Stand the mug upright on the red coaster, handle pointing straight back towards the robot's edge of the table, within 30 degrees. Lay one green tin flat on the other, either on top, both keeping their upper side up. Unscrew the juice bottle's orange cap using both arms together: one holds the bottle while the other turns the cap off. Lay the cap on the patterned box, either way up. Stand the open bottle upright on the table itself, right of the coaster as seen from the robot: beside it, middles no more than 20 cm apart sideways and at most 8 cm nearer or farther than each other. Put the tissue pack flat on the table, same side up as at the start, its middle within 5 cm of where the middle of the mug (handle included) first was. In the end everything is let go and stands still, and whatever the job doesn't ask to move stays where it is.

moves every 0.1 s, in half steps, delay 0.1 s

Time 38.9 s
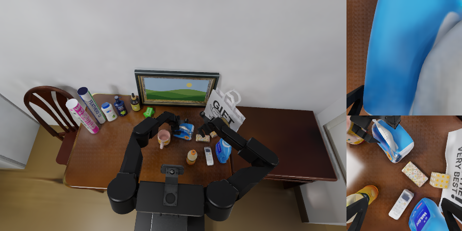C560 R558774380479594527580500560099e628727316 L518826405535594502506500400099e459739358

L498504500500500502460
L498504500500500502460
L500504502500498500460
L500504502500498500460
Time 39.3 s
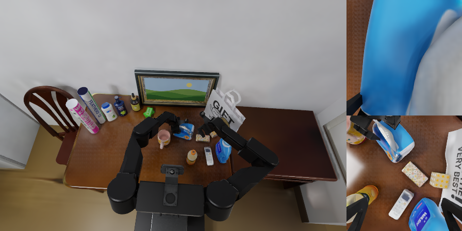C560 R558774380479594527580500560099e628727316 L518826405534594502506500400078e459739358

L498504500500500502460
L498504500500500502460
L500490500
L500478500
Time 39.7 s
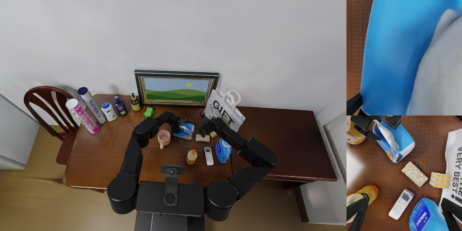C560 R558774380479594527580500560099e628727316 L518826405533594503506500400078e459739358

L502460500
L508444502
L505436510502500496460
L509424518504500494460e464476508
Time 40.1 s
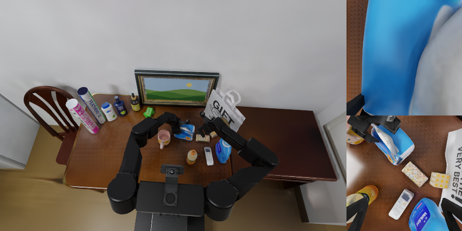C560 R558774380479594527580500560099e628727316 L518823402531595500506498400073e456738359

L509438518504502494460e474482505
L509460516504502494460
L503474514504500496460
L501476514
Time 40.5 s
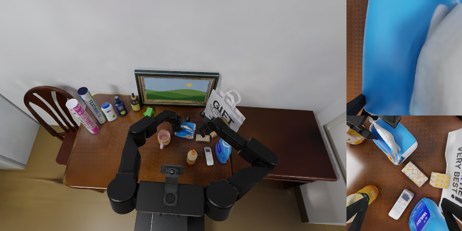C560 R558774380479594527580500560099e628727316 L519818403533595500506498400072e454737359

L501476512
L501476512
L499480514
L501484510
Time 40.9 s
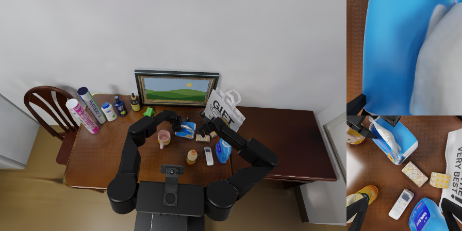C560 R558774380479594527580500560099e628727316 L519816404534594501506499400071e453737359

L500494504
hold
hold
hold
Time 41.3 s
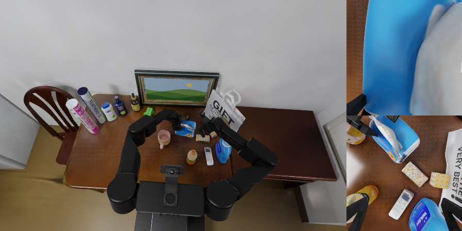C560 R558774380479594527580500560099e628727316 L519815405534594502506500400071e452735359

L481486517500492500490
L464472534500484500490
L449462549500478500490
L445458551500476500490
L446462543500478500490
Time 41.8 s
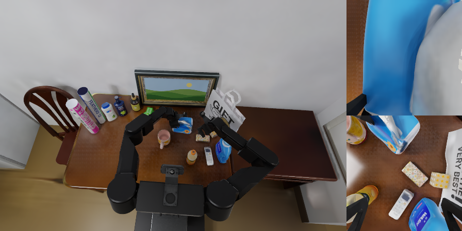C560 R558774380479594527580500560099e628727316 L511810412533594505519499402071e446734360

L444468537500478500490
L438472530500480498490
L437474524500480498490
L435478518500480500490
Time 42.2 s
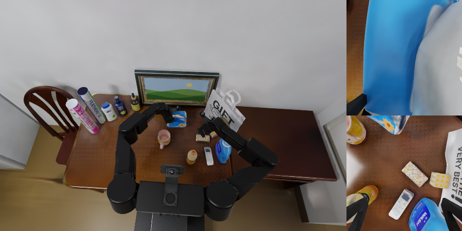C560 R558774380479594527580500560099e628727316 L499805418532594510534498406071e437732359

L437482512500480498490
L436486502500482498490e433514478
L434494496500482498490e430518474
L437508484498480496490
